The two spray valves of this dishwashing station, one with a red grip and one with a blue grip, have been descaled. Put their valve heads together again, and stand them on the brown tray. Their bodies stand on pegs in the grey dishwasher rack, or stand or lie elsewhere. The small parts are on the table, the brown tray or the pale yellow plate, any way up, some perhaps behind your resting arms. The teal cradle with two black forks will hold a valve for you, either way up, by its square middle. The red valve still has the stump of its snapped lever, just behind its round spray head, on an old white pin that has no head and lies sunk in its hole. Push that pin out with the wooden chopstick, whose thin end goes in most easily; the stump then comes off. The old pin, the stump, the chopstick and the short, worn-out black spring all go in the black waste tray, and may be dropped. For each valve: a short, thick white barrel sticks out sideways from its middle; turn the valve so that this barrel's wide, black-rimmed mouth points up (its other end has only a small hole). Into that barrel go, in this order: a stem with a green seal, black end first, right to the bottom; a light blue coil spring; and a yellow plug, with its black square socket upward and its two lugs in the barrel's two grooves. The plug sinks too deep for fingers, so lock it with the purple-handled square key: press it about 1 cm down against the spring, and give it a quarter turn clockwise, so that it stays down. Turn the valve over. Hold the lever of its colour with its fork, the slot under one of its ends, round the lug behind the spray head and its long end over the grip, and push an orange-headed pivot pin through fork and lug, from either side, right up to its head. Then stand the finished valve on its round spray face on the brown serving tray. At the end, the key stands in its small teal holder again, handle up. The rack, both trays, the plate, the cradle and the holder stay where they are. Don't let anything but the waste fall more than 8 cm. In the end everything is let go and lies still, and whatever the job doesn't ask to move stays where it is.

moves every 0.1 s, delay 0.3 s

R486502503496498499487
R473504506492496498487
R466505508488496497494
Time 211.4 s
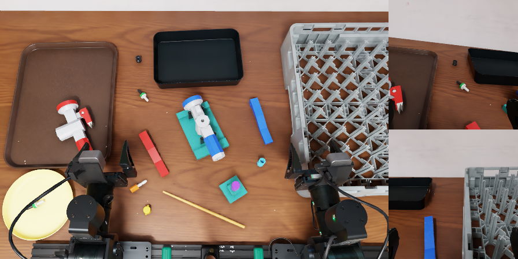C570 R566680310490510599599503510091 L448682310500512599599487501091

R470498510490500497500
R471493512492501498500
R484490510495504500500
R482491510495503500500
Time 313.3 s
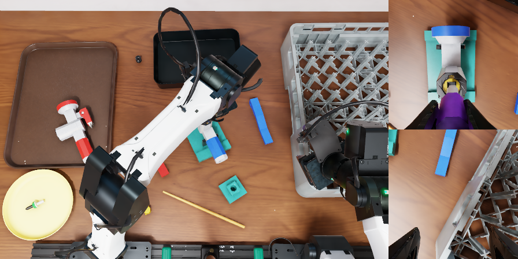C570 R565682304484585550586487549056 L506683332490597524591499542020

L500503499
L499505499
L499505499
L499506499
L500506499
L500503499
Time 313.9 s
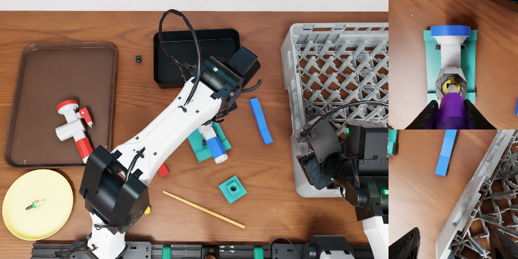C570 R565682304484585550586487549056 L506685332490597524591499542020

L500503499
L500505499
L500505498
L500505498
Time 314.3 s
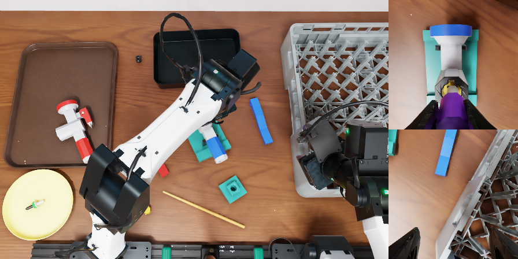C570 R565682304484585550586487549056 L506687332490597524591499542020

L500506498
L500504498
L500502498
L499502498
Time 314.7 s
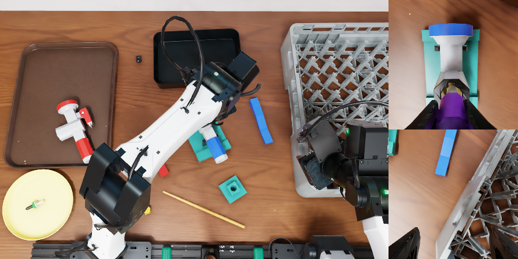C570 R565682304484585550586487549056 L506689332490596524591499542020

L499502498
L500502498
L500502498
L500502498
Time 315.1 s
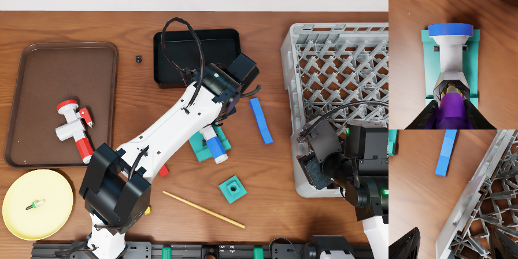C570 R565682304484585550586487549056 L506690332490596525591499541020

L500502498
L500502498
L499502500499509500490
L498502501499517500490
L499502500499525500490
L500502499498529500490
L500502499498530500490
L500503500498531500490
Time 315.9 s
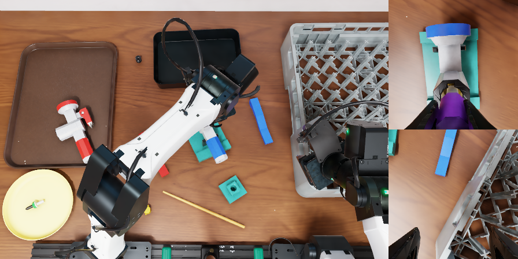C570 R565682304484585550586487549056 L506690332492596527595499531020

L500503500498532500490
L500503499497532500490
L500503499497532500490
L501503499498532499490
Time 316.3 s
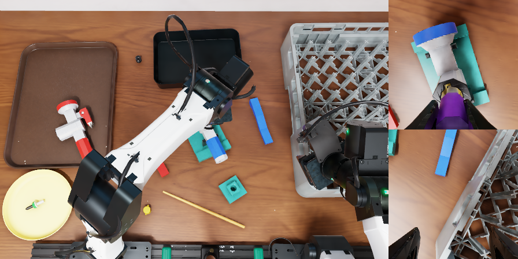C570 R565682304484585550586487549056 L507690332499596528600500504020

L501503499498532499490
L500503499498533499490
L501503499498533500490
L501503499499533500490
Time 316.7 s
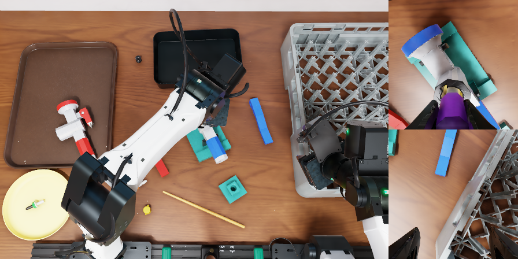C570 R565682304484585550586487549056 L507690331505596527598501479020

L501500500500533499490
L501498501500532499490
L502496502501532498490
L503494504502533498490
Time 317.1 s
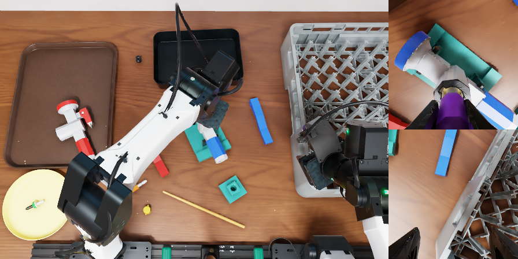C570 R565682304484585550586487549056 L507690331511597523587501451020

L503494503502533498490
L503494504502533498490
L503494504501533498490
L503495504501532499490
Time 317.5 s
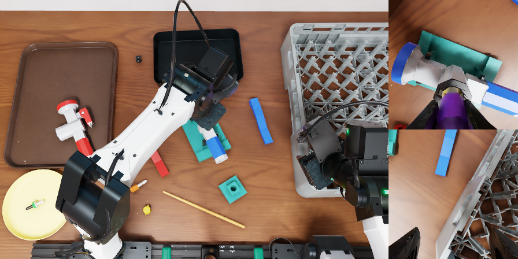C570 R565682304484585550586487549056 L507690331518597518567501426020

L503495504501532498490
L503495504502532498490
L503490502501522498490
L503486500500511498490
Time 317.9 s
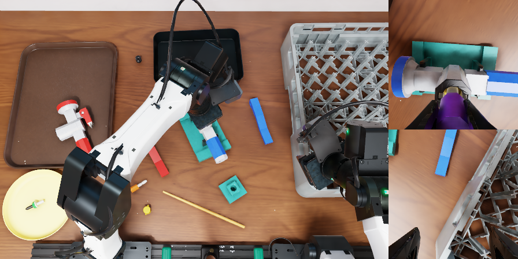C570 R565682304484585550586487549056 L507690331522597512543502410020

L502482500499505498490
L502478500500502497490
L503472502501501496490
L503469502501501496490
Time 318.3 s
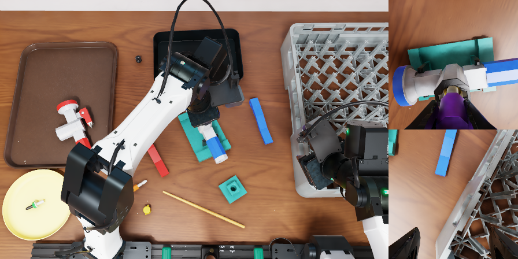C570 R565682304484585550586487549056 L507689330522597507529501404020

L504473504502501495490
L505481505502501495490
L504487503501501496490
L504487503501501496490
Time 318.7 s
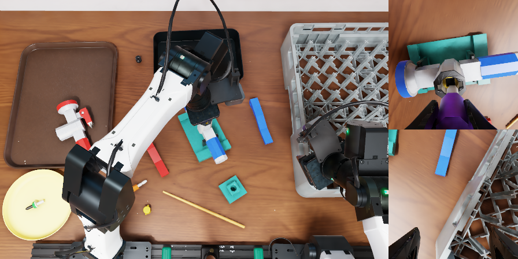C570 R565682304484585550586487549056 L507684330521598507529500404020

L504487503501501496490
L503488503501501496490
L503490502501501496490
L502494501500501497490
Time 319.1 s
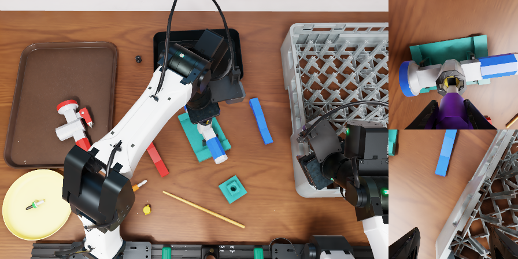C570 R565682304484585550586487549056 L507683330521597507529500404020

L501495500
L501496500
hold
hold
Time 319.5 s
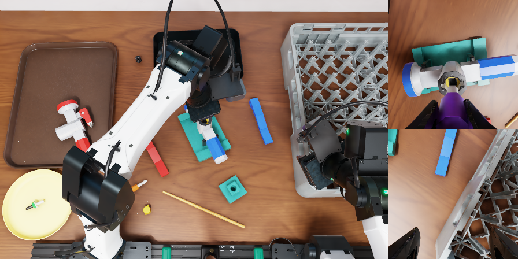C570 R565682304484585550586487549056 L508681330524597507528500404020

hold
hold
R493499510498495499500 L490494490
R485498520496490499500 L481489479501501501490
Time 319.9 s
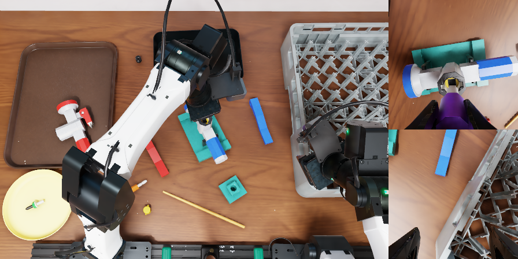C570 R565682304484585550586487549056 L508680330525597507528500404020

R485495523497489499500 L479488476
R484489526499487499500 L478482472503501501490
R481483527501485499500 L476482470503501501490
R477480529501483499500 L473482467503501501490
R482485521500486500500 L478487476
